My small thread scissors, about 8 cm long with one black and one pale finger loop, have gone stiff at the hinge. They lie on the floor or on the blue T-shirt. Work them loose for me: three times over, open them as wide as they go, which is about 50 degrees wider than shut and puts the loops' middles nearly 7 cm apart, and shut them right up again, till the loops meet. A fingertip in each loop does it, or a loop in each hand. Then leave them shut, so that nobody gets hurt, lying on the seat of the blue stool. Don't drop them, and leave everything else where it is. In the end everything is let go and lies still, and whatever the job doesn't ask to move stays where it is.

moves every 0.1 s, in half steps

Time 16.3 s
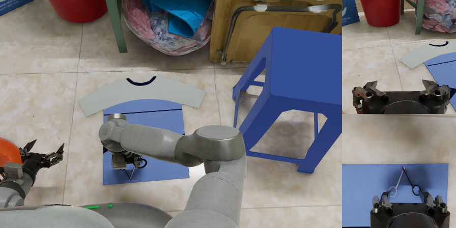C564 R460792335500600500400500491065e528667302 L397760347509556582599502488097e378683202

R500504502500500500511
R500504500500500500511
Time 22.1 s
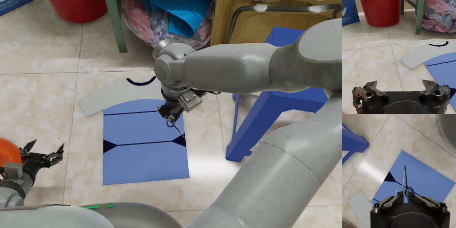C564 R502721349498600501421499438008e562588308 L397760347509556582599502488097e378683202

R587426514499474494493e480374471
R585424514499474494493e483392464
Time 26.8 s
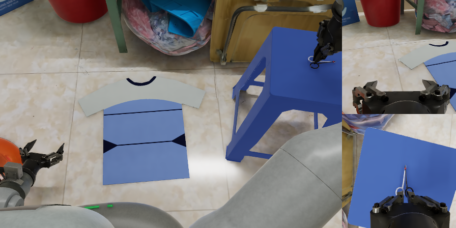C564 R596682376500600500509500400008e566574297 L397760347509556582599502488097e378683202

R500498500500498500507
R500496500500500500509
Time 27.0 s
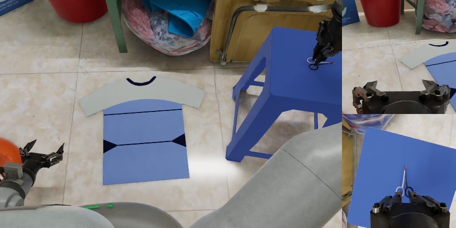C564 R596682376500600500510500400015e566574297 L397760347509556582599502488097e378683202

R500494500
R500482500
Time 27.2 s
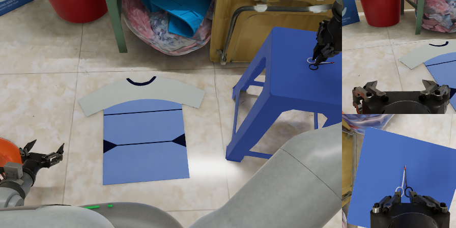C564 R596681376500600500510500400017e566574297 L397760347509556582599502488097e378683202

R500470502
R496436499500500500524
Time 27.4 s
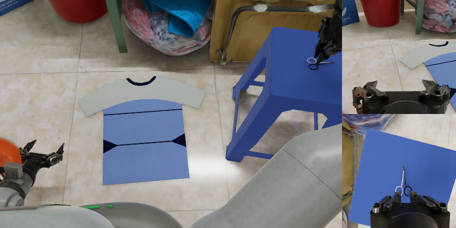C564 R596679376500600500509500400018e566573297 L397760347509556582599502488097e378683202

R493404495500500500524
R479396481502500500535
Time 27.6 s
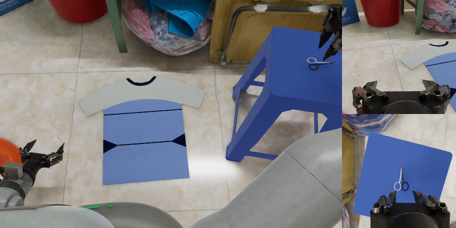C564 R596670375499600499509499400037e566569294 L397760347509556582599502488097e378683202

R468406462502500500523
R477450469500498500514
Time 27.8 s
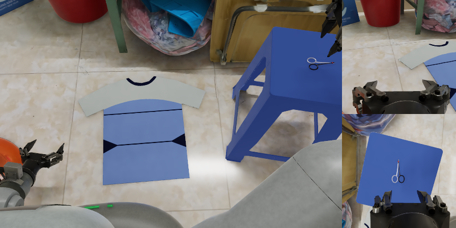C564 R592658371500600501509501400058e567562287 L397760347509556582599502488097e378683202

R492490487
R499506492
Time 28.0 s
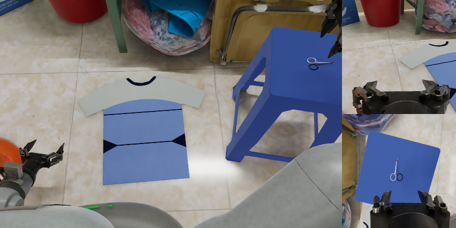C564 R592658370500600501509501400060e567561286 L397760347509556582599502488097e378683202

hold
hold
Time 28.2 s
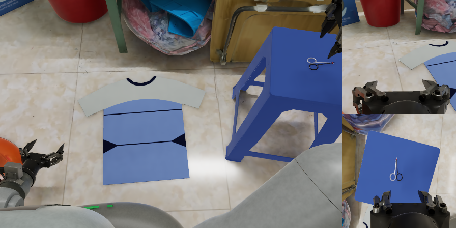C564 R591658370500600500510500400060e567561286 L397760347509556582599502488097e378683202

hold
hold
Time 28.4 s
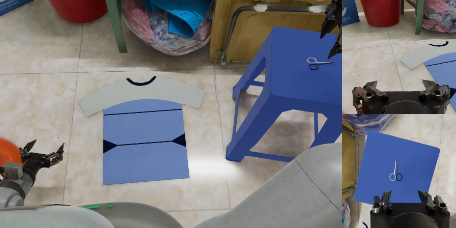C564 R592658370500600500509500400060e567561286 L397760347509556582599502488097e378683202

hold
hold
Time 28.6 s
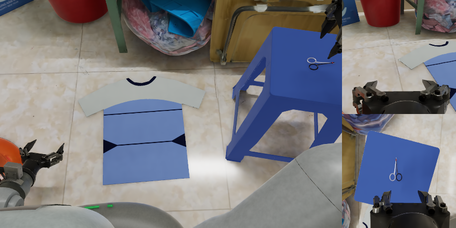C564 R592658370500600500509500400060e567561286 L397760347509556582599502488097e378683202

hold
hold
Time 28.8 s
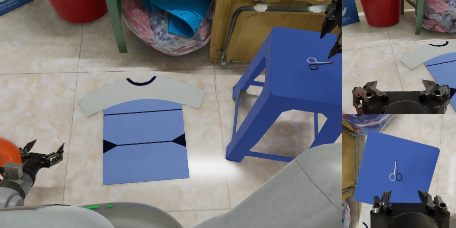C564 R592658370500600500509500400060e567561286 L397760347509556582599502488097e378683202

hold
hold
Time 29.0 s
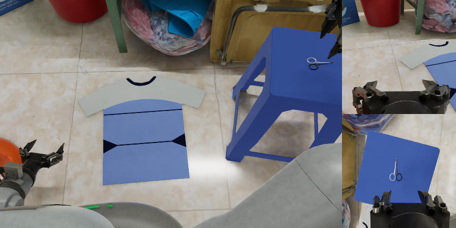C564 R592658370500600500509500400060e567561286 L397760347509556582599502488097e378683202

hold
hold
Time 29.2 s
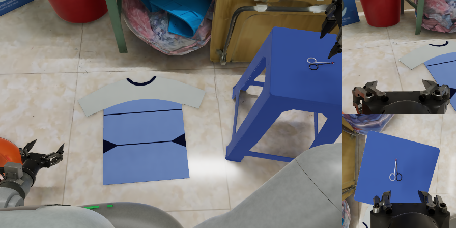C564 R592658370500600500509500400060e567561286 L397760347509556582599502488097e378683202

done
